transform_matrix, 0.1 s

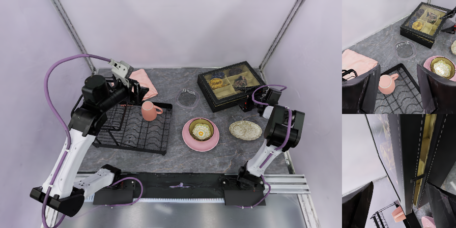R 453 -348 98, 82 33 -47, -47 -9 -88, 84. L 288 145 403, 78 -60 -19, -61 -79 0, 56. Camera -161 11 969, 50 2 -87, 1 -100 -2
right matrix: 0.329 -0.465 0.822 0.453 -0.941 -0.090 0.326 -0.348 -0.078 -0.881 -0.467 0.098; gripper: 0.084
left matrix: 0.155 -0.612 0.775 0.288 -0.115 -0.791 -0.601 0.145 0.981 0.004 -0.193 0.403; gripper: 0.056

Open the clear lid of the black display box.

right matrix: 0.334 -0.423 0.842 0.469 -0.941 -0.104 0.321 -0.344 -0.048 -0.900 -0.433 0.132
left matrix: 0.155 -0.612 0.775 0.288 -0.115 -0.791 -0.601 0.145 0.981 0.004 -0.193 0.404; gripper: 0.057
